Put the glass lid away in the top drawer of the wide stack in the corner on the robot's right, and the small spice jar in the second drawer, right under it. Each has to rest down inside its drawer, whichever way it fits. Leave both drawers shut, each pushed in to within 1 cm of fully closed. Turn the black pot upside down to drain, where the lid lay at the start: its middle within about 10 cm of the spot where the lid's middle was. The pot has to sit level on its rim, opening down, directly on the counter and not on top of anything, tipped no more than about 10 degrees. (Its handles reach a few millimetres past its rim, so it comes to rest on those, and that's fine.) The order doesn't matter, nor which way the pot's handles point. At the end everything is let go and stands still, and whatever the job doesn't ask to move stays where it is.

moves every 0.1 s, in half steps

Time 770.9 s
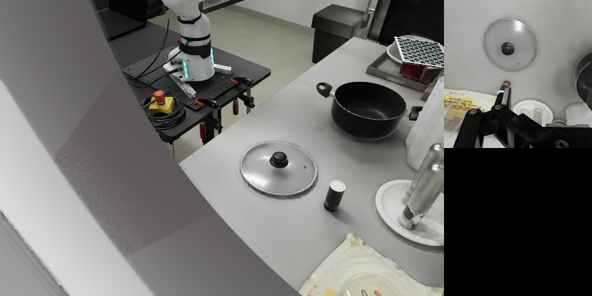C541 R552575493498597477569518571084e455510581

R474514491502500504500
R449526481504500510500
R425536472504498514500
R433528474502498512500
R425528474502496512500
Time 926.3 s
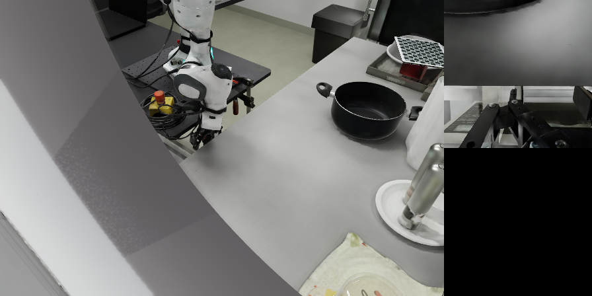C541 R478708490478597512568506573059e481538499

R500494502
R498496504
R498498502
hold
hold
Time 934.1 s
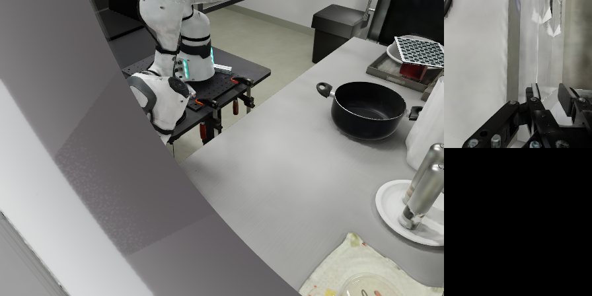C541 R428694442453588490558539571026e473540498

R589406527524460487500
R603410535520458489500
R613412539516456490500
R609424541512460490500
R597436541510464492500
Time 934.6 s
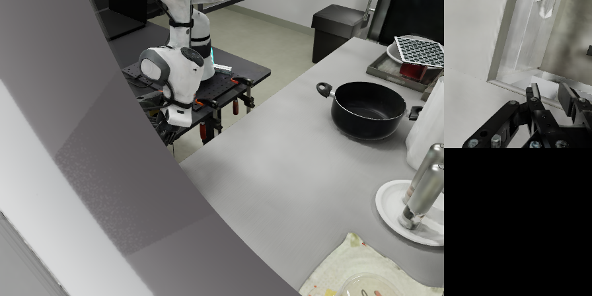C541 R448679445464592486540529587026e471525512

R587444540508468494500
R563460532506478498500
R563466528504478498500
R569468528502476498500
R581466528502474498500
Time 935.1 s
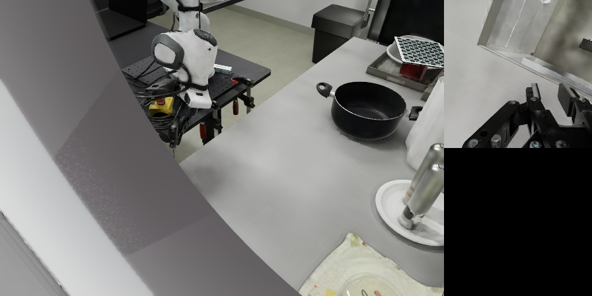C541 R462671450470593481528527592026e472518522

R569472522502478498500
R571470522500476498500
R575470524498474498500
R585468526496472498500
R571474520496478498500
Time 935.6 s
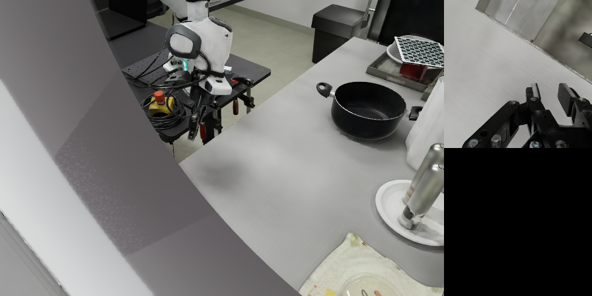C541 R476666454474594476514528595026e474514529

R575474522496478496500
R579476524494478496500
R589474525494476496500
R573478522494480496500
R577478524494480496500
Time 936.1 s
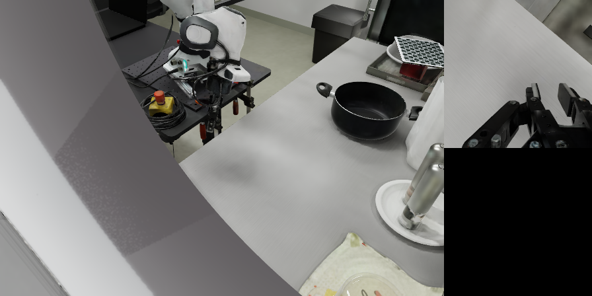C541 R489662458480593470501531595026e475511535

R579478526494478496500
R589476529492476496500
R575480524494480496500
R577480528494480496500
R579480530494478496500
